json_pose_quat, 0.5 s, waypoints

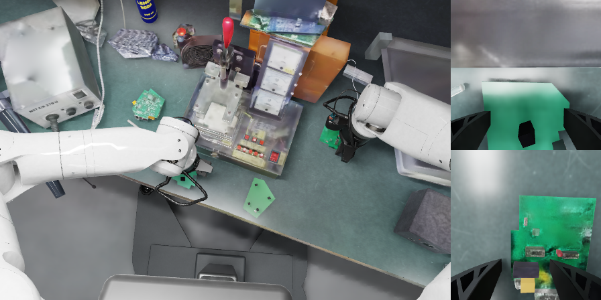R 408 -325 18, 1 1 -100, 95 -31 0, 44. L 320 97 18, 11 -2 -99, -28 -96 -1, 72. Camera 112 -17 884, 29 2 -96, 7 -100 0
{"right": {"position": [0.408, -0.325, 0.018], "rotation": [0.003, -0.808, -0.589, -0.007], "gripper": 0.044}, "left": {"position": [0.320, 0.097, 0.018], "rotation": [0.001, 0.989, -0.141, 0.053], "gripper": 0.072}}

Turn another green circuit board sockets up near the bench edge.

{"right": {"position": [0.409, -0.324, 0.017], "rotation": [0.004, -0.808, -0.589, -0.008], "gripper": 0.007}, "left": {"position": [0.321, 0.097, 0.018], "rotation": [0.001, 0.988, -0.140, 0.058], "gripper": 0.090}}
